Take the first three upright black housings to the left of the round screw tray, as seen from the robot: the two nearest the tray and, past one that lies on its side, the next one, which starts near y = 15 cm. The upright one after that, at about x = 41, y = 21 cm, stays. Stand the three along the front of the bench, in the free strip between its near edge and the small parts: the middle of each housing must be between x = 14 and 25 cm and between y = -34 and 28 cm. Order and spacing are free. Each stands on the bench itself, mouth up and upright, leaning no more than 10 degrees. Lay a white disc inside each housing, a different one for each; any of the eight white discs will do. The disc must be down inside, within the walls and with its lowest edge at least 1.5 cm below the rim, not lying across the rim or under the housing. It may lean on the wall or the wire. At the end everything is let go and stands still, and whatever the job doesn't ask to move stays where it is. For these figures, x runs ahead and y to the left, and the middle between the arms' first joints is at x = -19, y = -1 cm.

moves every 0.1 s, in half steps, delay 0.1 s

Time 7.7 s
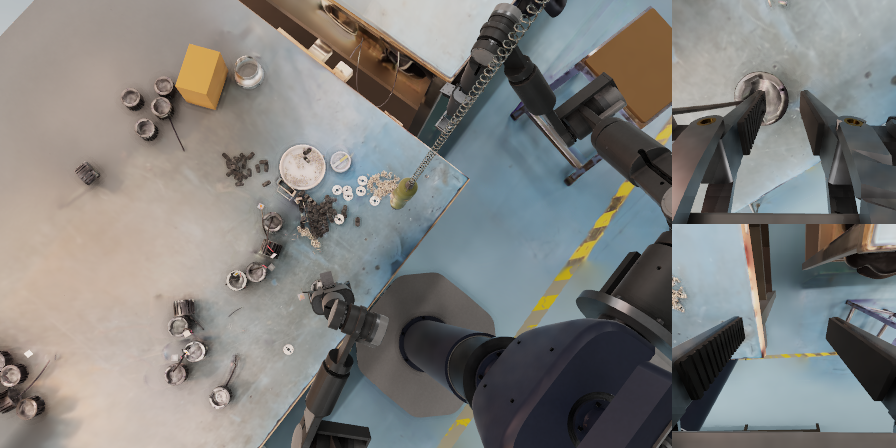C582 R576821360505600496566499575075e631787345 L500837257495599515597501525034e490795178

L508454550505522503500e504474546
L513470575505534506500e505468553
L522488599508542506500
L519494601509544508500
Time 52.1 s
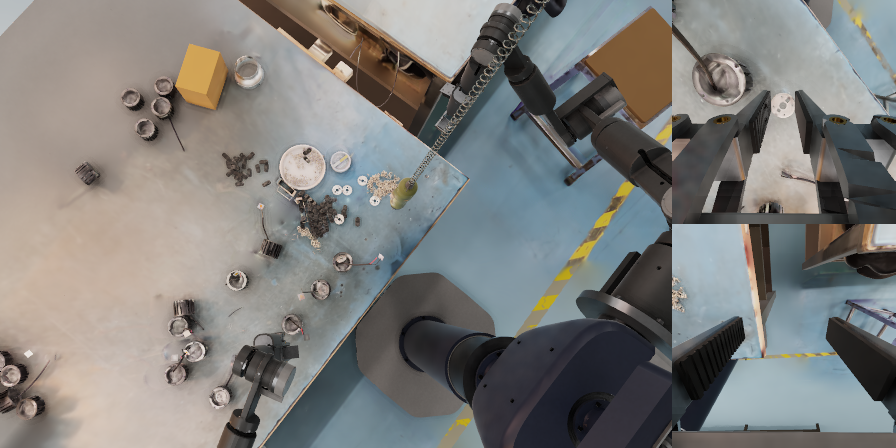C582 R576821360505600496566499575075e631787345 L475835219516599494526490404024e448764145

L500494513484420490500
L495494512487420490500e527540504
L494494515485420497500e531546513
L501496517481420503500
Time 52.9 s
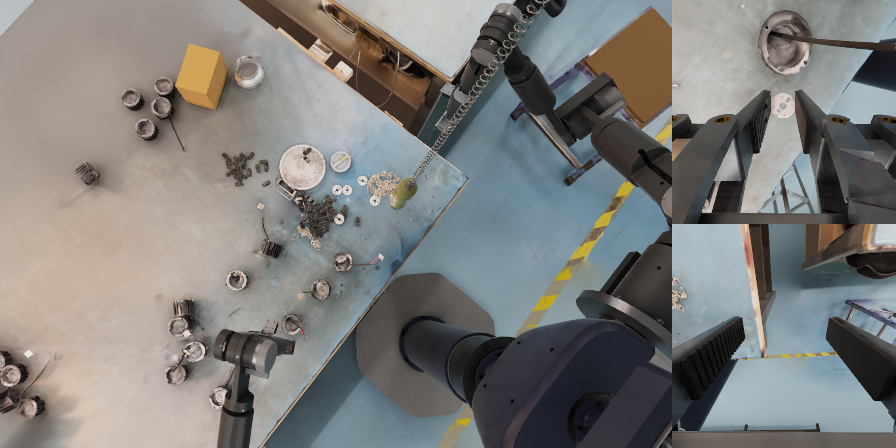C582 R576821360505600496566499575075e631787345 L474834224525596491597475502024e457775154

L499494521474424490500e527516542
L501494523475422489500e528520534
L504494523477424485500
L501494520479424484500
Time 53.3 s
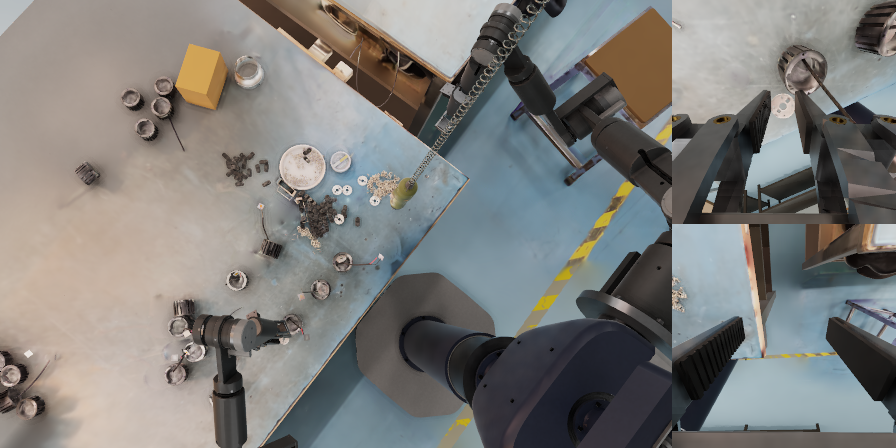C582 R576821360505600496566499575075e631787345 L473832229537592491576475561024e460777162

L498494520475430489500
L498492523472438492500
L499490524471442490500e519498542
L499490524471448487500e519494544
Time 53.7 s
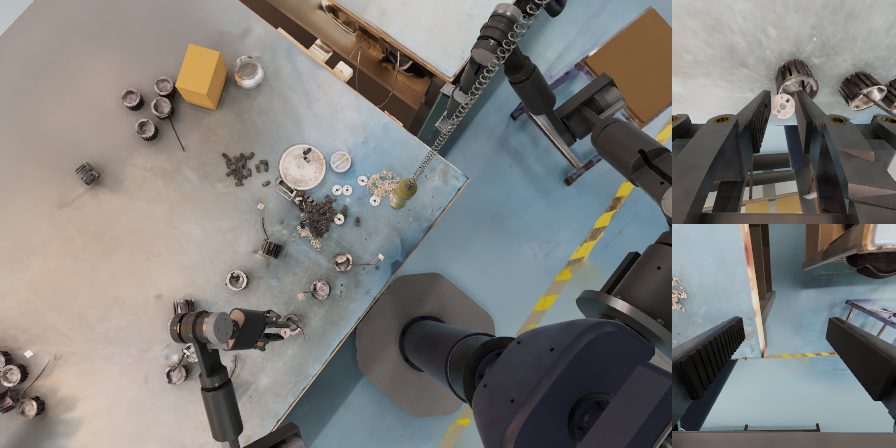C582 R576821360505600496566499575075e631787345 L472831232548588494533489594024e463777166

L511500522479460487500
L514510517485468489500
L514516507492482494500
L516518500
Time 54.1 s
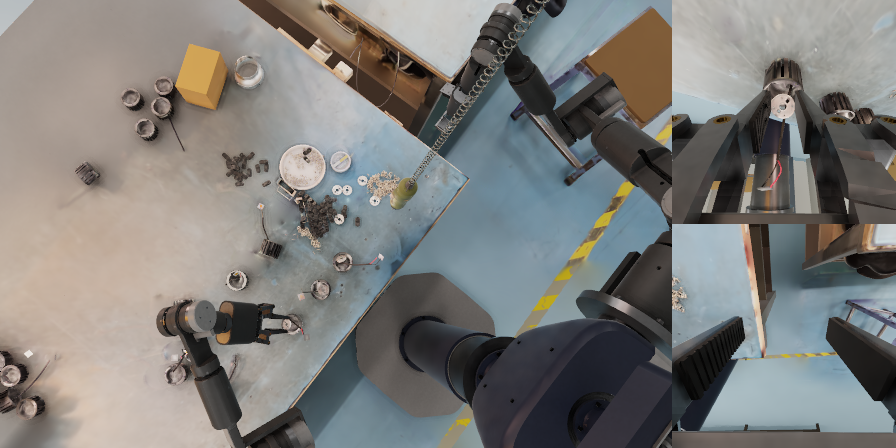C582 R576821360505600496566499575075e631787345 L474832236555583496509499600024e465777171

L510512500
L504504499
hold
hold
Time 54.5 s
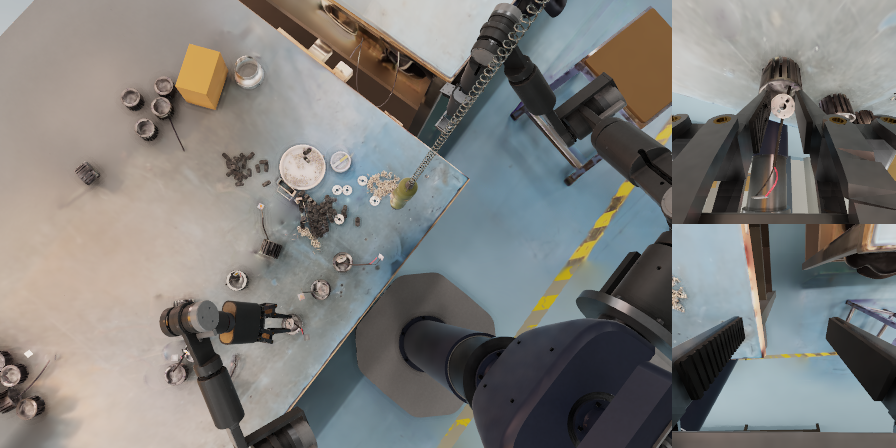C582 R576821360505600496566499575075e631787345 L475833235556583496508499600024e466779170

hold
L500500500499500498508
L500500500499500498508
L500500500500500500506
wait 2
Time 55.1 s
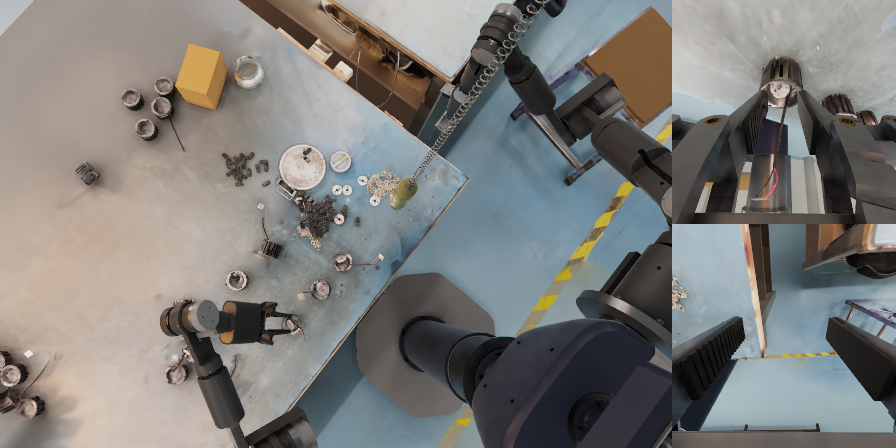C582 R576821360505600496566499575075e631787345 L475833235556583496508499600030e466779171

hold
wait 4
L493490501500500500534
L487480500500500500534
L483454501500500500523
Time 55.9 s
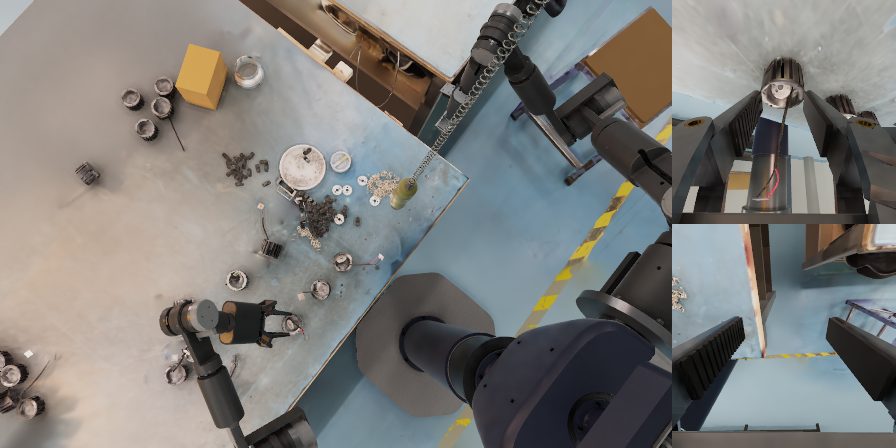C582 R576821360505600496566499575075e631787345 L475832235556583495509500600058e466777171

L483432501500500500506
L488422505
L495420504
L497442503
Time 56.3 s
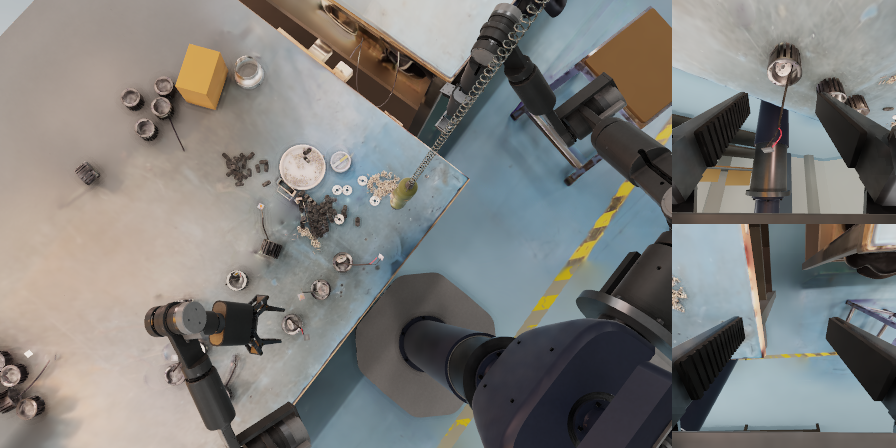C582 R576821360505600496566499575075e631787345 L472817235556582495508501600063e463772174

L498464504e503492513
L498482501e506500511
L501494504
hold
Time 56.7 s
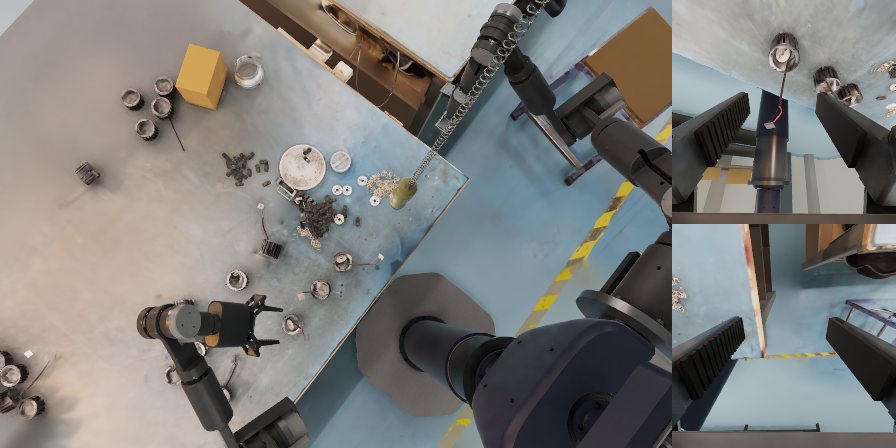C582 R576821360505600496566499575075e631787345 L472812235556582495509500600063e463771175

hold
hold
hold
hold
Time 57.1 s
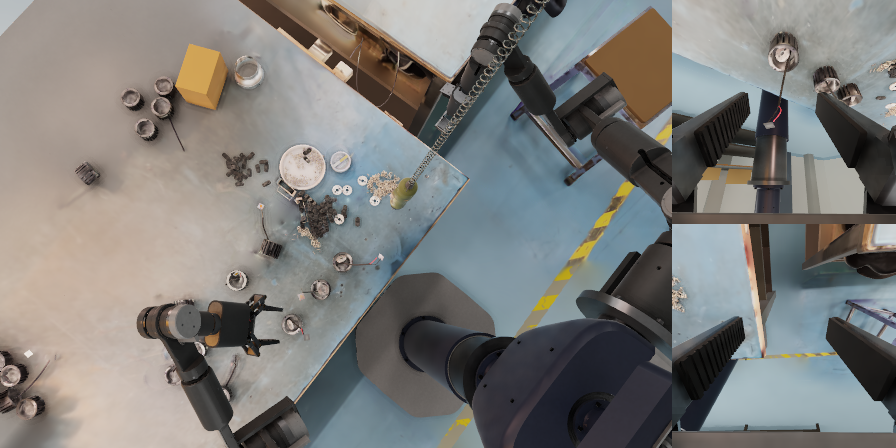C582 R576821360505600496566499575075e631787345 L472812235556582495509500600063e463771175

hold
hold
hold
hold
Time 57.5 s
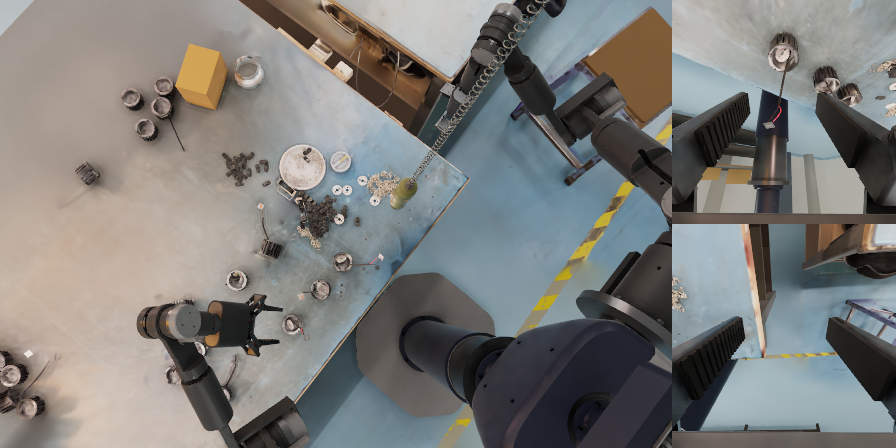C582 R576821360505600496566499575075e631787345 L472812235556582495509500600063e463771175

hold
hold
hold
hold
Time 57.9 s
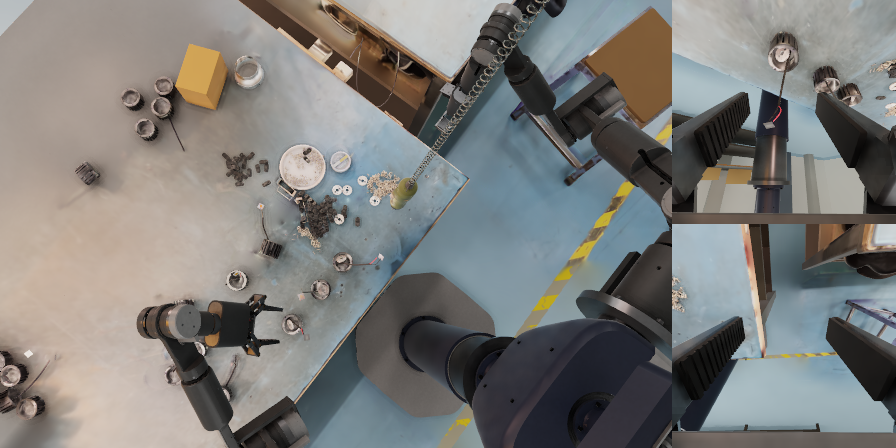C582 R576821360505600496566499575075e631787345 L472812235556582495509500600063e463771175

done
